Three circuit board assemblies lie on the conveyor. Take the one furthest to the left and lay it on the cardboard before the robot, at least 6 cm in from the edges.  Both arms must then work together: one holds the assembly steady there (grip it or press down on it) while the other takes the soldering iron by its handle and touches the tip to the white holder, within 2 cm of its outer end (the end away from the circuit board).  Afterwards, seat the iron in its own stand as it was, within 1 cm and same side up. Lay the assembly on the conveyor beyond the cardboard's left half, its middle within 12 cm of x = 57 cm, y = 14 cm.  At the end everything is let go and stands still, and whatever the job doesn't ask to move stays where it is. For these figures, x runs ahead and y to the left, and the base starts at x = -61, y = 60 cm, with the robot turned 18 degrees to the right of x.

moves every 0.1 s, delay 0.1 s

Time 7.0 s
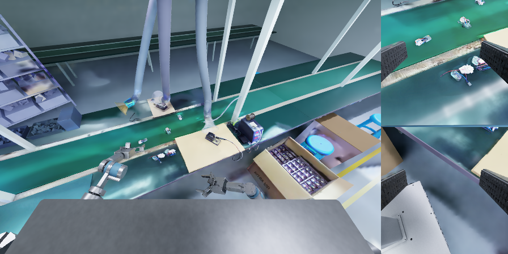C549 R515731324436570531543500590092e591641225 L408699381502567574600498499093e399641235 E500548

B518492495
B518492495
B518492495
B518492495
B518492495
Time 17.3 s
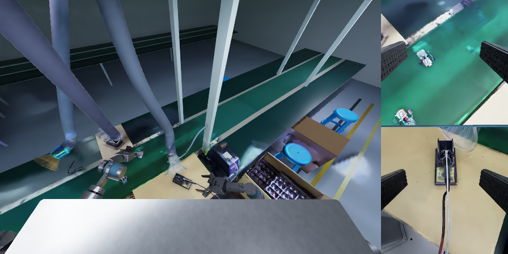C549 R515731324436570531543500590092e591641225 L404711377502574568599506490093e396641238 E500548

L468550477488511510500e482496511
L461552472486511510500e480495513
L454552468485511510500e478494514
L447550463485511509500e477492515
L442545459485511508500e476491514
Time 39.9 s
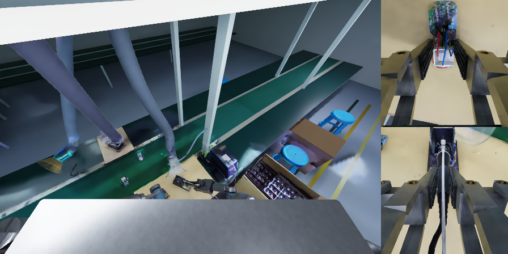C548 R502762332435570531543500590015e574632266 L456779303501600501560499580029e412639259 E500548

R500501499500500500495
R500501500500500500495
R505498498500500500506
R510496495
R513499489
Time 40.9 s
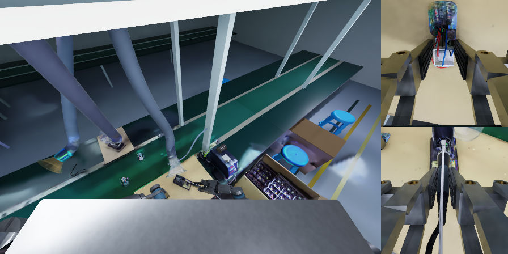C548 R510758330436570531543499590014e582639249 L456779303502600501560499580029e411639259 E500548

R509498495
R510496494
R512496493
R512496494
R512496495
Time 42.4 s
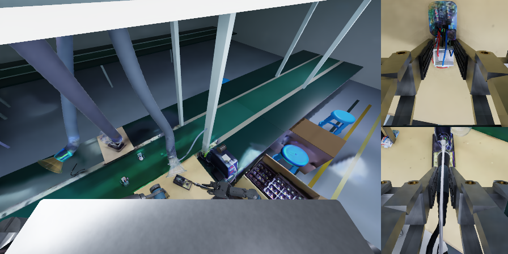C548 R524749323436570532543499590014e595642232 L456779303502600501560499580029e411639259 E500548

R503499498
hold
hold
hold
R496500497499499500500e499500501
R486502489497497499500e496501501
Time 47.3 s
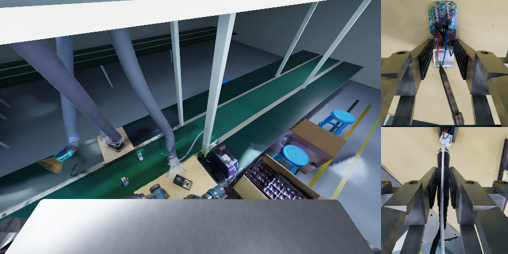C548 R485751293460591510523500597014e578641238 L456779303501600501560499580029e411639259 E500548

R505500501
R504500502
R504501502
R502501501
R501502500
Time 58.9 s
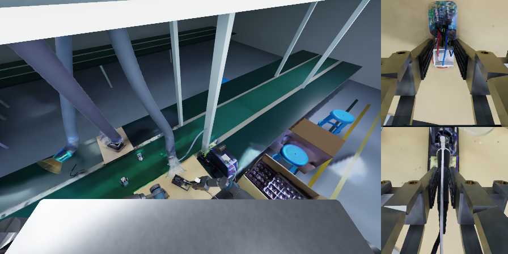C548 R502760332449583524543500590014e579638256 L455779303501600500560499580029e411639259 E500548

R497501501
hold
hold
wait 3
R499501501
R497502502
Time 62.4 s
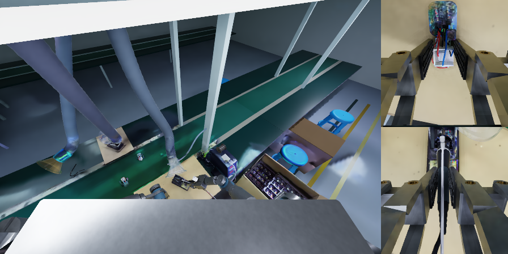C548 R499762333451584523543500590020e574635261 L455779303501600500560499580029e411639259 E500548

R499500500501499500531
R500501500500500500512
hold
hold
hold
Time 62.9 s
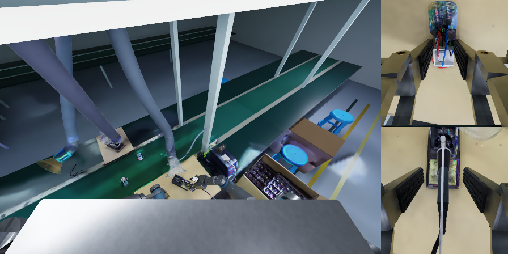C548 R499762333451584523542500591055e574635261 L455779303501600500560499580029e411639259 E500548

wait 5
R502495499 L500494501500500500505
R504489498 L500489500
R505488497 L499488499
R506489496 L500487499
R505488497 L500487499
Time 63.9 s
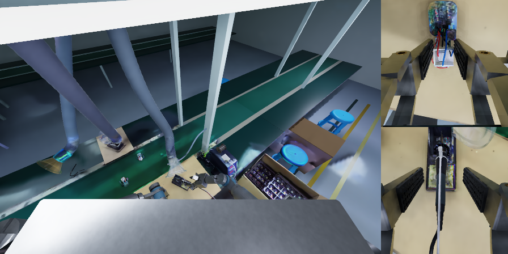C548 R499756334450583524543500590055e579637257 L455774304501600501559499580029e408640258 E500548

R506489497 L499488499
R506489497 L499488499
R505490497 L500489500
R503495498 L500494500e501502494
Le504501495
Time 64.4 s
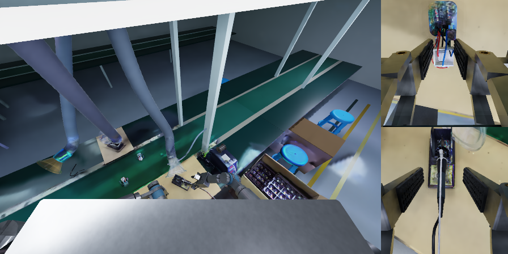C549 R502750333450583524542499591055e584639252 L455767304501600501560499580029e405640255 E500548

hold
hold
hold
L493502504e499499505
L475507517498502502500e496496516
L453510533497503503500e493491531
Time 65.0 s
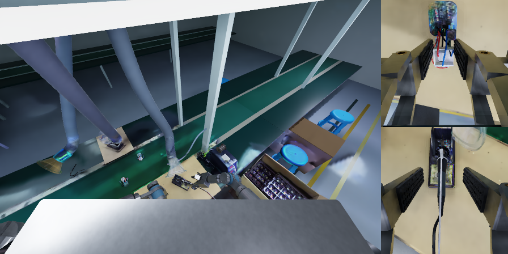C548 R502750333450583524542499591055e585640252 L450769305499600498561502579029e404639259 E500548

L436508548498502502500e487486540
L427502560e484480546
L425494563e484475548
L430486562501497499500e486473546
L440482554502496498500e488473539
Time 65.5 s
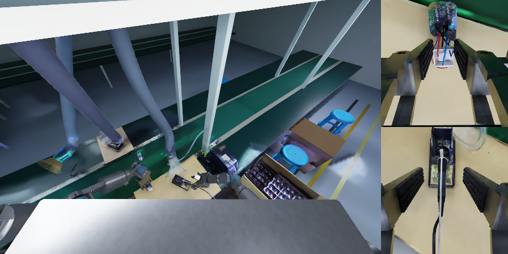C548 R502750333450583524542499591055e585640252 L417770331498600497564504577029e398631276 E500548

L455483542503496498500e489478528
L475488526503496498500e493487516
L490494512e497495506
L498499503
hold
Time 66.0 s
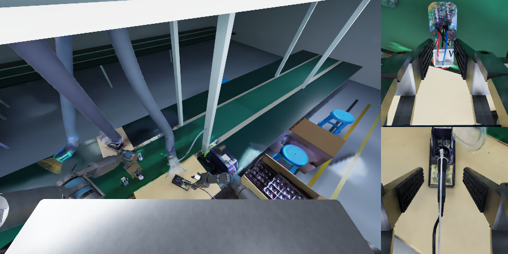C548 R502750333450583524542499591055e585640252 L400764348501600501560499580029e394622288 E500548

hold
hold
R502495499 L500502505500500500508
R504489498 L500505509
R505488498 L501504512
R506490497 L501505512
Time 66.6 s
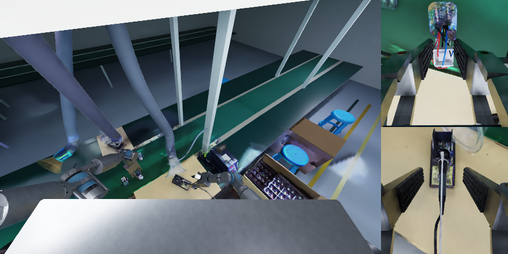C549 R503745332450583524542499591055e587640250 L399764349500600500560499580029e397619292 E500548

R506490497 L499506511
R505489498 L500506512
R506490498 L500506511
R505491497 L500506510
R503496498 L499506511
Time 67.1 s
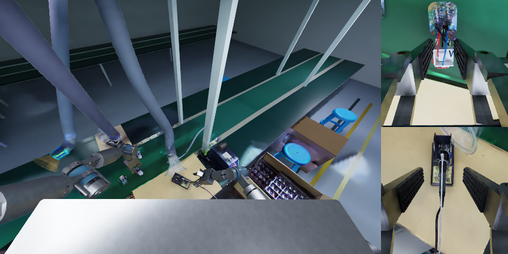C549 R506729331450583524542499591055e593642245 L399758356500600501560499580029e398615297 E500548

L499507512
R501502500 L499508513
R501503500 L500508513
R500503500 L500507512
R500502500 L500506510
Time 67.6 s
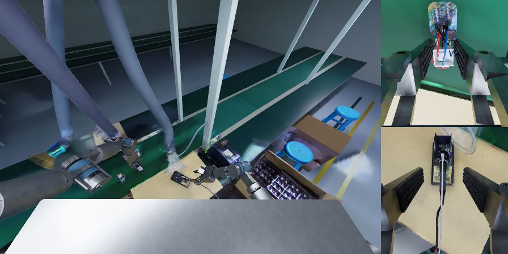C549 R506720331450583524542499591055e594641244 L399751362500600501560499580029e398611301 E500548

R501497500 L499505509
R501495501 L499504507
R500494500 L500506503
R500492500 L501508501
R501495500 L501508501
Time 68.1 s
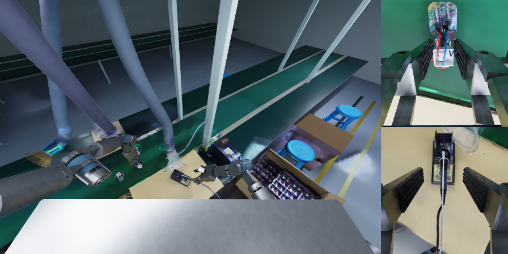C549 R506715330450583523542500591055e595641245 L398747365501600501559499581029e399608303 E500548

R501496500 L500507500
R500495500 L500506500
R500497500 L500506500
R500496500 L500505500
R500497500 L500506500
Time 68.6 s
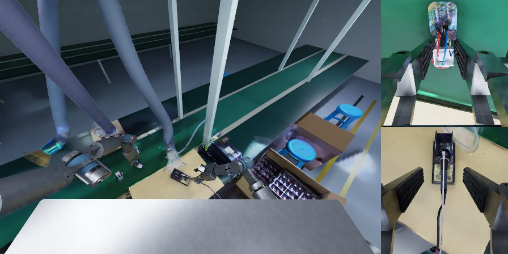C549 R506711330450583523542500591055e595641245 L398748365501600501559499581029e400607304 E500548

R500497500 L500505500
L501505500
R500498500 L500504500
R500498500 L500505500
L500506500
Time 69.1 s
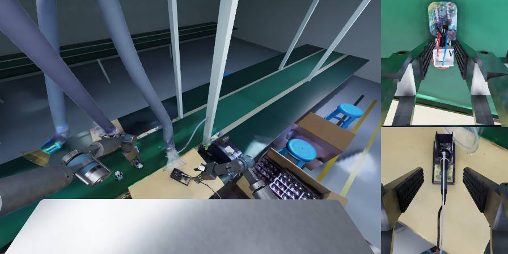C549 R506709330450583523542500591055e595641245 L399748365501600501559499580029e400607304 E500548

R500498500 L500505500
L500505500
R500498500 L500504500
R500498500 L500503500
L500502500
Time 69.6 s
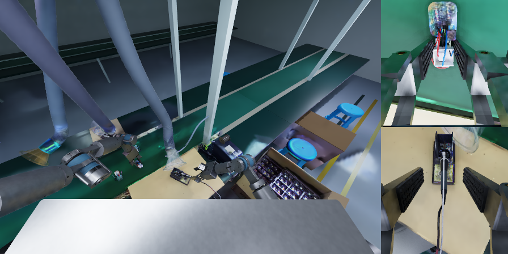C549 R506706330450583523542500591055e595641245 L399747365501600501559499580029e400607304 E500548

R500498500
hold
hold
hold
L500500500500500500523
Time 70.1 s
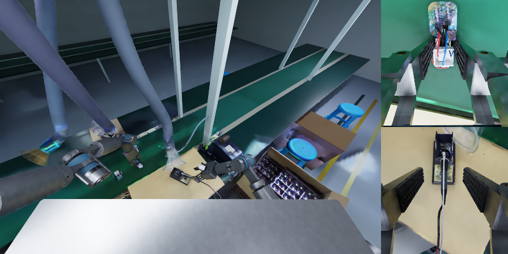C549 R506706330450583523542500591055e595641246 L399747365501600501559499580029e400607304 E500548

L500500500500500500523
L500500500500500500515
hold
hold
hold
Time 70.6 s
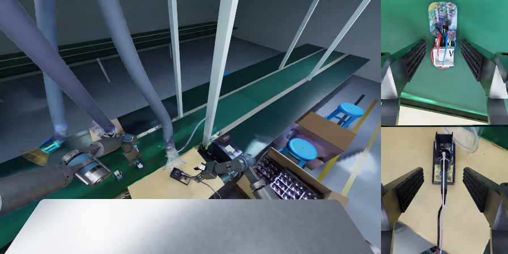C549 R506706330450583523542500591055e595641246 L399747365501600501559499580050e400607304 E500548

hold
L500495500
L500489500
L500485500
L500485500
L500485500
R501504500 L500485500
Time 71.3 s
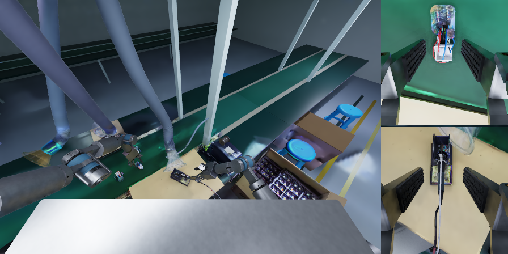C549 R507711331450583524543499590055e595641245 L399747365501600501559499580050e400607304 E500548

R500504499 L500485500
R500505499 L500485500
R501506500 L500491500
R500506500 L500497500
R500507500
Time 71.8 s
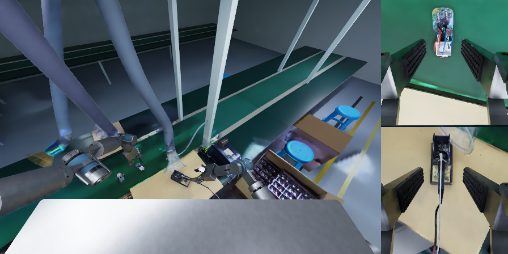C549 R507716331451584524543499590055e595641245 L399747365501600501560499580050e400607304 E500548

R500506500
R501504500
R500502500
hold
hold
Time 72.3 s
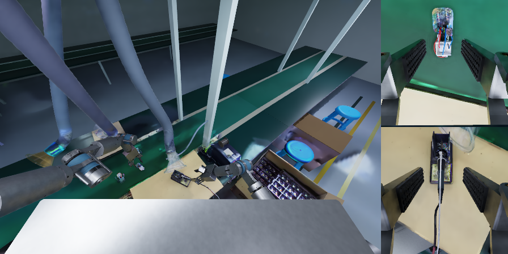C549 R507717331451584524543499590055e595641245 L399747365501600501560499580050e400607304 E500548

hold
hold
hold
hold
hold
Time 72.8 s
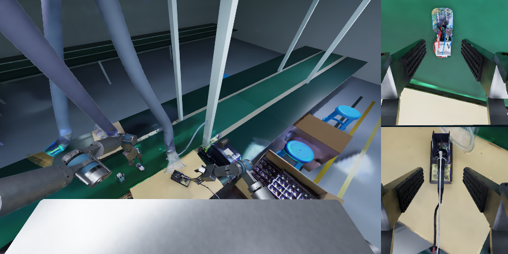C549 R507717331451584524543499590055e595641245 L399747365501600501560499580050e400607304 E500548

hold
hold
hold
hold
hold
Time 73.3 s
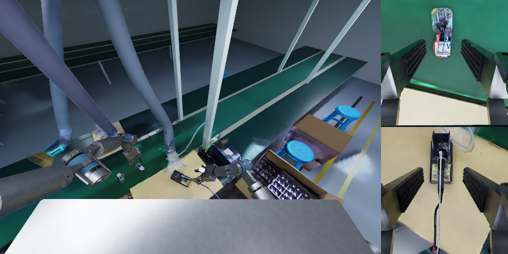C549 R507717331451584524543499590055e595641245 L399747365501600501560499580050e400607304 E500548

hold
hold
hold
hold
hold
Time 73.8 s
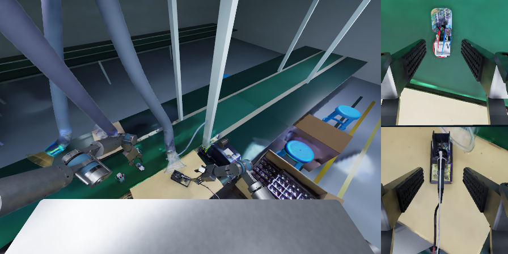C549 R507717331451584524543499590055e595641245 L399747365501600501560499580050e400607304 E500548

done
